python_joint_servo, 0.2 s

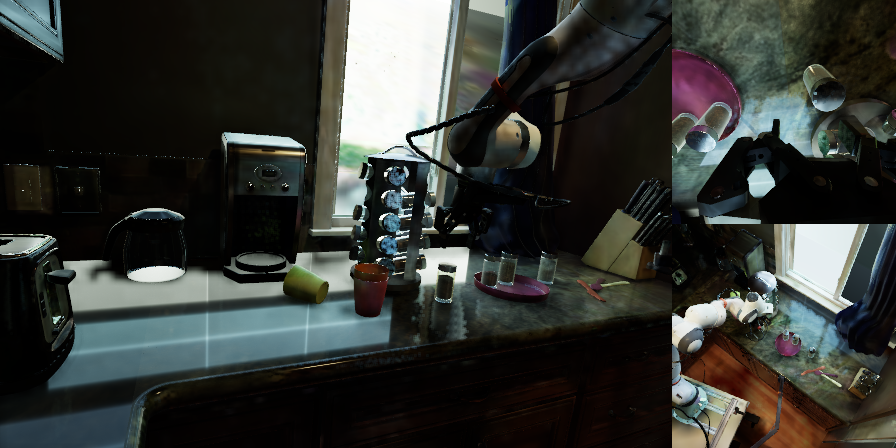R joints -13 22 -7 -113 5 147 1, 621 -221 135, 17 -6 -98, 40 92 1, 68. Camera 80 583 349, 77 -60 -19, -60 -80 7
arm.servo_j([-0.231, 0.383, -0.114, -1.978, 0.080, 2.566, 0.017])
arm.gripper.move(0.068)

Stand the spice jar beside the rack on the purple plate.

arm.servo_j([-0.175, 0.341, -0.124, -2.038, 0.034, 2.572, 0.096])
